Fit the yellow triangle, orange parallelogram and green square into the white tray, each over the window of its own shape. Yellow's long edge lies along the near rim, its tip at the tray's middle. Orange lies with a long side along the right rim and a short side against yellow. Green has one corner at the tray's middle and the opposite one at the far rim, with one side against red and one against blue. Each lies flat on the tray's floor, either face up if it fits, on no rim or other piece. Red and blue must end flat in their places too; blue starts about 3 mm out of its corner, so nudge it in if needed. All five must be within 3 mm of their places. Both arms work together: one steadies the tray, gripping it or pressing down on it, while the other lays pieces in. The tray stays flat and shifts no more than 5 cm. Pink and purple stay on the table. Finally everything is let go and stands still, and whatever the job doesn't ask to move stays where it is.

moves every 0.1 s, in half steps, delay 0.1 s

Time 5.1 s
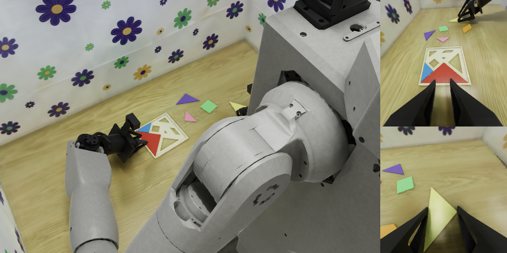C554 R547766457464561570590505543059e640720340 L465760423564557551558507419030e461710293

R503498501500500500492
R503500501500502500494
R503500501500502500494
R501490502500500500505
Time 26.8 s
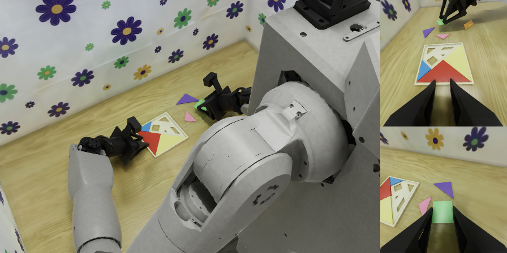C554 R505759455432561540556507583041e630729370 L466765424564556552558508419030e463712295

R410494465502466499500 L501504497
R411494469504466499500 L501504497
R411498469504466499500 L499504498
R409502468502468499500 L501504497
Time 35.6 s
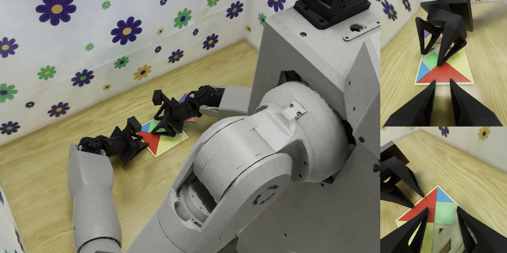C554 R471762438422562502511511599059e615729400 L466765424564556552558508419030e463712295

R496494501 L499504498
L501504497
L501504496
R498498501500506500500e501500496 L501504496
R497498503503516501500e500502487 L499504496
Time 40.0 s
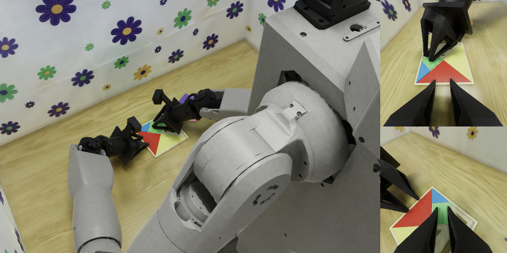C554 R471763440423563510521510597019e617728402 L466765424564556552558508419030e463712295

R496486499501500502540e505496513 L499504496
R496486499501500502540e503496516 L501504496
R496486499501498504527 L501504496
R499492503501500502508 L501504496
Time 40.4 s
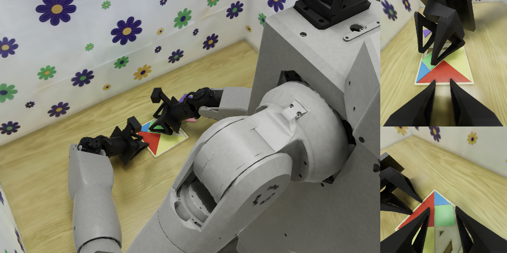C554 R470761440422562511522510597056e617728403 L466765424564556552558508419030e463712295

L501504496
R497494499 L499504496
R497494499 L499504496
R497498499 L501504496
L499504496
L501504496
R500498500501498502500e502500499 L501504496
R500492500499496504500e503500497 L501504496
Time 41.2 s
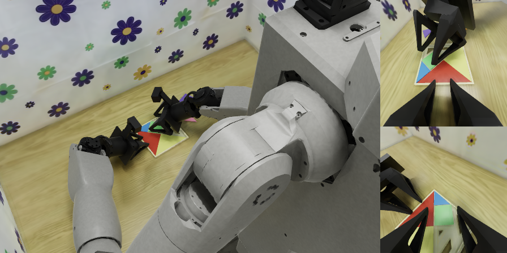C554 R470761440422562510521511597060e617728404 L466765424564556552558508419030e463712295

R499486504499494509500e504502492 L499504496
R501478510500494513500e504502488 L501504496
R504476507501490515500e507504483 L501504496
R508474499501486515500e509504478 L499504498
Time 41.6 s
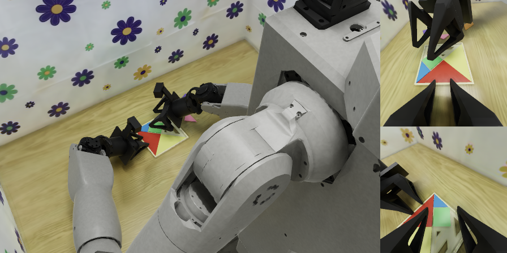C554 R470756442417555505514512598060e618728402 L466765424564556552558508419030e463712295

R515474501501484516500e510504473 L501504496
R522472503503480516500e511506471 L501504496
R530476500503478516500e512506468 L499504496
R539482497505476513500e514504466 L501504496
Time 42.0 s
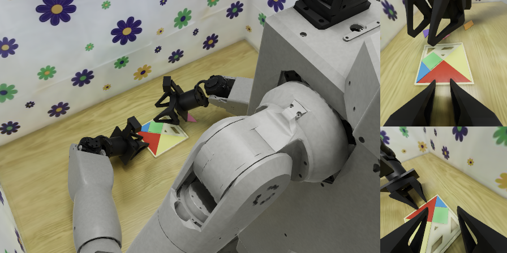C554 R474751443412547496501511599060e620729399 L466765424564556552558508419030e463712295

R551488493508472510500e516504465 L501504496
R562498490508470506500e518504464 L499504496
R570506489510472503500e517504463 L499504496
R580516486510470499500e519502462 L501504496
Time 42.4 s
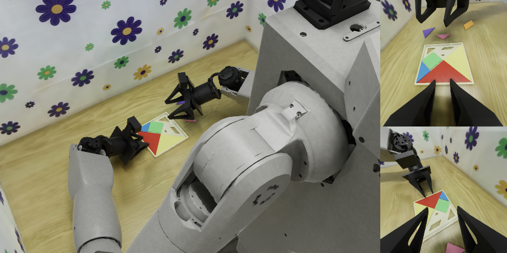C554 R486748442412542478478504597060e623729392 L466765424564556552558508419030e463712295

R587526483509470495500e517502463 L501504496
R594532483508470491500e518500464 L501504496
R598536484508472487500e516500467 L501504496
R598538484508472485500e514500468 L499504496
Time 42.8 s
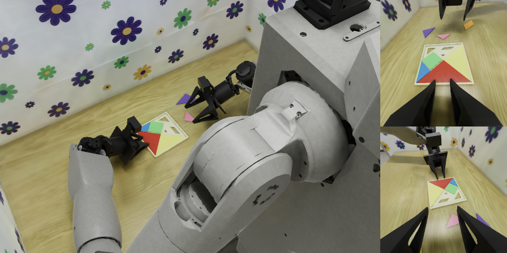C554 R505753440421549462457500590060e627729386 L466765424564556552558508419030e463712295

R596536484505474484500e513500470 L501504496
R590534484503478484500e512500473 L501504496
R580530486503482484500e513498477 L501504496
R568526488502486487500e510498480 L499504496
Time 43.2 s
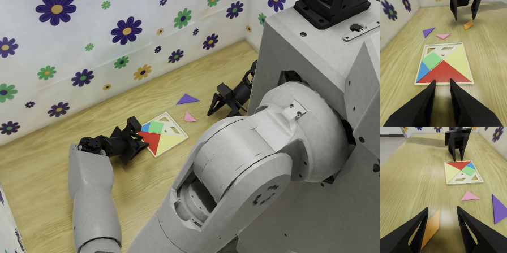C554 R524760438434558452443503582060e629729382 L466765424564556552558508419030e463712295

R550518492501490489500e506500485 L501504496
R530510494500494494500e503500490 L501504496
R511504496e501500496 L501504496
R503502497 L501504496
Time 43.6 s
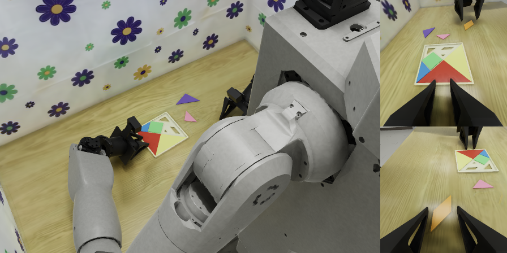C554 R530762437439561449439506579060e630729380 L466765424564556552558508419030e463712295

L499504496
L499504496
L501504496
L501504496
L499504496
L501504496
L501504496
L501504496
R497510499e498500501 L501504496
R496532495500498500500e496500499 L501504496
R496538493e495502497 L501504496
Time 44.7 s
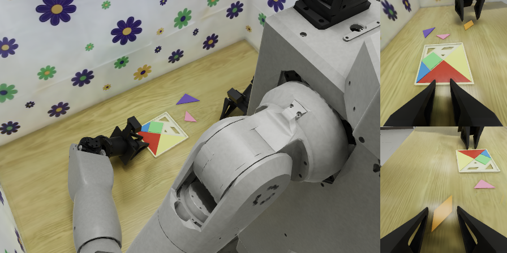C554 R530763437440561449439505579060e630729379 L466765424564556552558508419030e463712295

R496526495e496500499 L501504496
R495506497 L499504496
R495504497 L499504496
R495504497 L501504496
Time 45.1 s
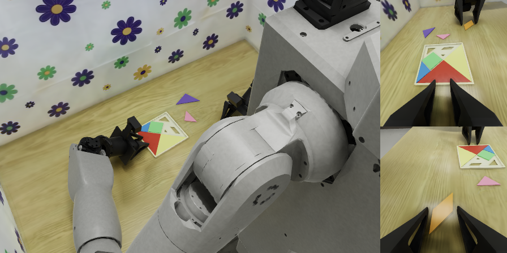C554 R530766436440561449438505579060e630729379 L466765424564556552558508419030e463712295

R495504497 L501504496
R497504497 L501504496
R497504497 L501504496
R499504496 L501504496
L501504496
L499504496
R499502498500500500494 L499504496
R499502498500500500494 L501504496
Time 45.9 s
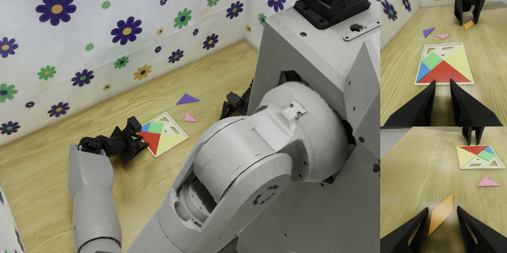C554 R530766436440561449438505579059e630729379 L466765424564556552558508419030e463712295

R500502500500500500489 L501504496
R501504502502500499489 L499504496
R499502503502500499489 L501504496
R499504504502502499489 L501504496
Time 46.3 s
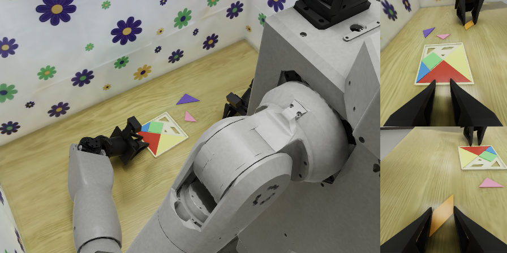C554 R530766435441561447437506578044e630729379 L466765424564556552558508419030e463712295

R500504506502502499490 L501504496
R499504504502502499491 L501504496
R500502506502502499494 L499504496
R500502506502502499505 L499504496
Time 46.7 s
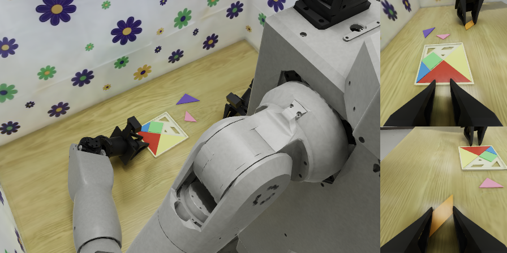C554 R530766435441561447437506578042e630729379 L466765424564556552558508419030e463712295

R499504504 L501504496
R499504504 L501504496
R500504506 L501504496
R500502506 L499504496
R500502506 L501504496
R500502506 L501504496
R499504504 L501504496
R500504506 L501504496
R501488508e503500501 L499504496
R503462509e504500505 L501504496
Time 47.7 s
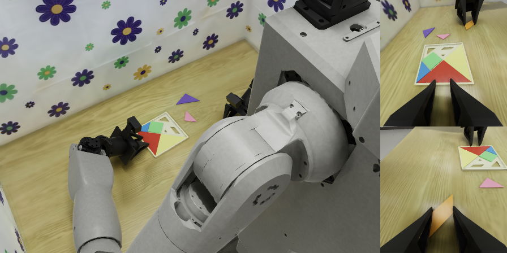C554 R530766435441561448437506578042e630729379 L466765424564556552558508419030e463712295

R503450509e506498506 L501504496
R503462503e504500505 L501504496
R504482505 L499504496
R506494504 L501504496
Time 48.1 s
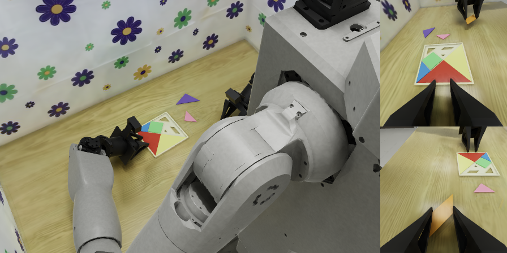C554 R529760435440562449438505578042e630729379 L466765424564556552558508419030e463712295

R505494503 L501504496
R505492503 L501504496
R503492503 L501504496
R501494504 L499504496
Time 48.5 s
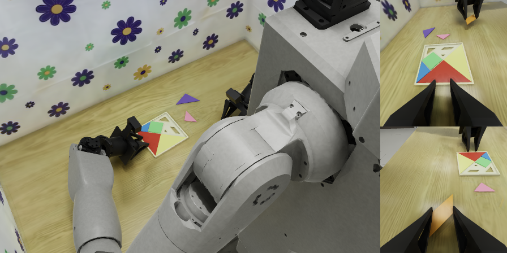C554 R529760436440561449438505578042e630729379 L466765424564556552558508419030e463712295

L499504496
L501504496
R494498500500502500500e500500500 L501504496
R475496500499508504500e497500499 L499504496
R448494501498518507500e492502496 L501504496
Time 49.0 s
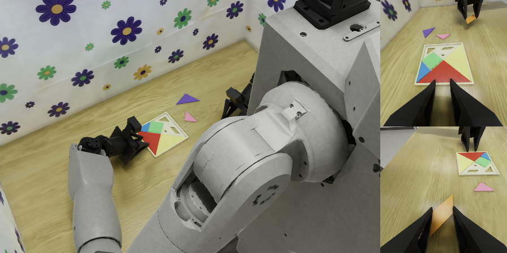C554 R528760437438561450440505580042e629729379 L466765424564556552558508419030e463712295

R423490497497526510500e487502494 L501504496
R408488497497532510500e484502495 L501504496
R403488501496536508500e481504494 L501504496
R401488502496538506500e477504493 L501504496
